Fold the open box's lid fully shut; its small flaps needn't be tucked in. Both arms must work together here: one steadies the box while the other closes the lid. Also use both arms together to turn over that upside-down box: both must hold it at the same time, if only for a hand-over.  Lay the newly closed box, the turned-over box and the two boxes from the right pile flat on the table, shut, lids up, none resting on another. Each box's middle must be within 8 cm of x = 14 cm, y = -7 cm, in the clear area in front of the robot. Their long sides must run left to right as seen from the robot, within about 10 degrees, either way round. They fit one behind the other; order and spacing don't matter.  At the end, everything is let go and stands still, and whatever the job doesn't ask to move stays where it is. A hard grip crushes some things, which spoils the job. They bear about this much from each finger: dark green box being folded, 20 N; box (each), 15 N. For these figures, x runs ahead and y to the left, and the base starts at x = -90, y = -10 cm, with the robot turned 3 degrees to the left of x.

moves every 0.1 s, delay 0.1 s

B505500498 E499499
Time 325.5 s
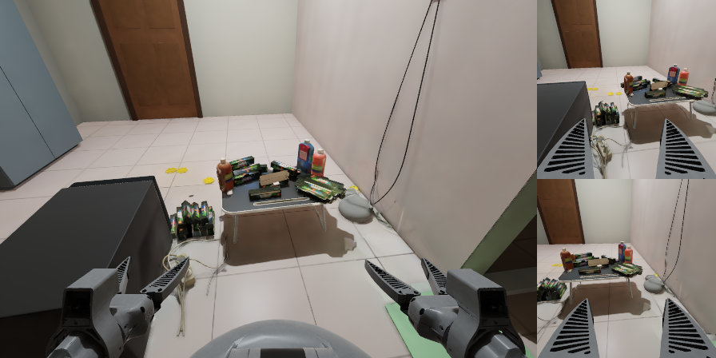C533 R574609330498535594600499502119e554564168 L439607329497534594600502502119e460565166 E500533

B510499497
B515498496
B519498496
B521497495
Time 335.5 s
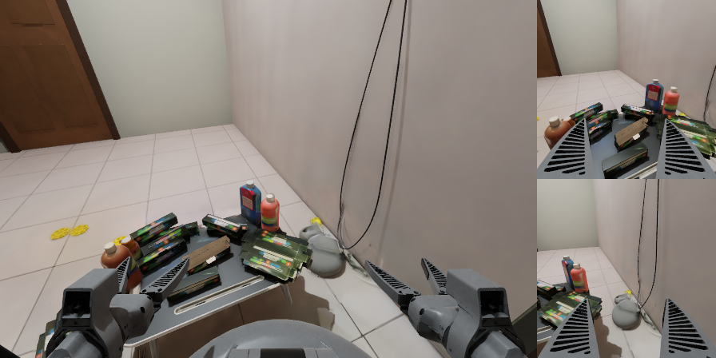C533 R573609330500535594600499501119e550564168 L437606332499534594600502500119e456564168 E500533

B522497495
B522497495
B522497495
B522497494
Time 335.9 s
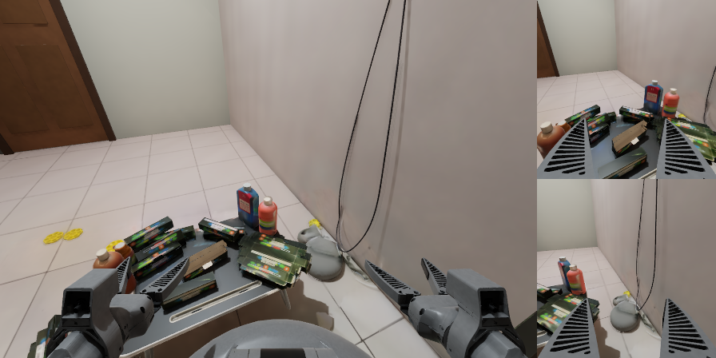C532 R573613331500535594600499501119e551568169 L438611333499534594600502500119e456569169 E500533

B522497495
B522497495
B522496495
B521496494
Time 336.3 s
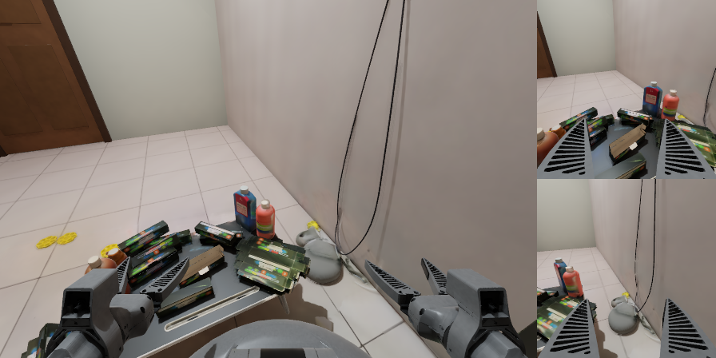C533 R573610332498535594600499502119e554565170 L438608332497534594600502502119e459566168 E500533

B521496495
B517497496
B512498498
B507499499
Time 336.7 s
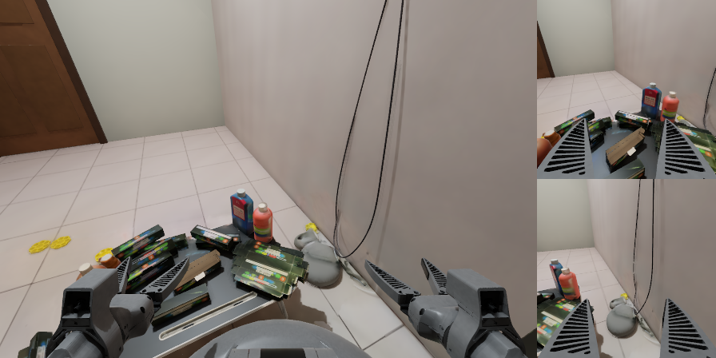C532 R573610333499535594600499502119e553565171 L437607333497534594600502502119e458565169 E500533

hold
hold
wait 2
R489503505500496498495 L496510503497504502495
R478506510500492495495 L491519505493509505495
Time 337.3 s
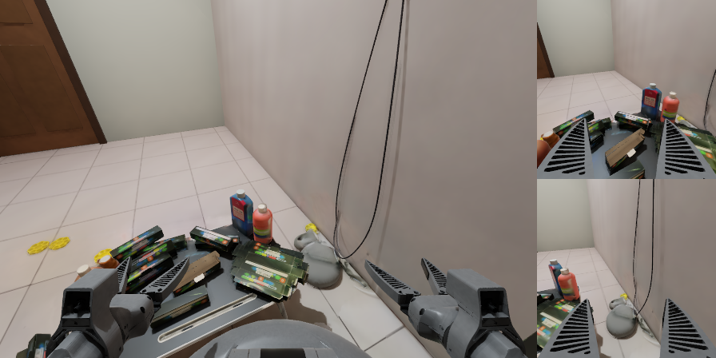C532 R570608332497535594600498504117e554565170 L435608331498536593600504500117e452566169 E500533

R463510516500487493495 L488527510490514506495e441533521
R454511521500484491495 L487531513488517507495e426534530
R445512525500480489495 L486537516486520510495
R440512528500478488495 L483539518486521511495
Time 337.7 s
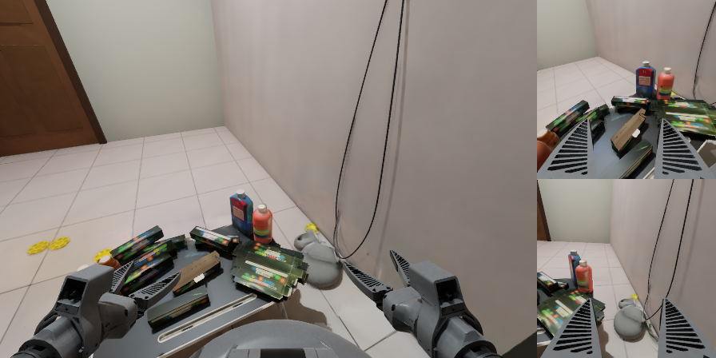C532 R553613339482537591596486525108e565576177 L428622333514553584597512477108e430575180 E500533

R439512530500478487495 L480540518485521511495
R440512531501478487495 L479540517485521511495
R441511532502478487495 L477538516485521511495
R443511533502478486495 L476538515486520512495
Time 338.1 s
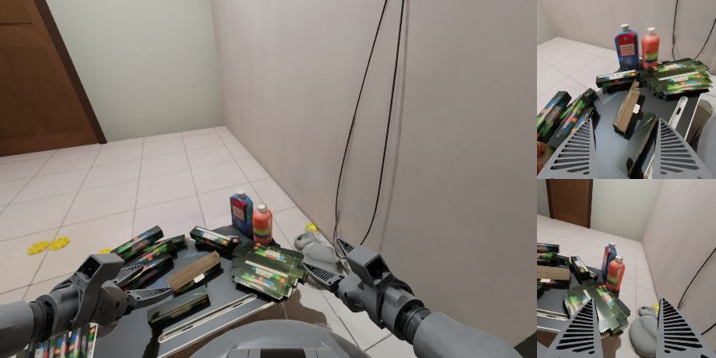C532 R527620348461542582580472553100e580593199 L421639338528572564583515447100e401575201 E500533

R445509534502479486495 L478535515487518511495
R446508535502479486495 L478532514488516510495
R447507537502479486495 L483530514492512508495
R449506540503480486495 L489530514496508506495
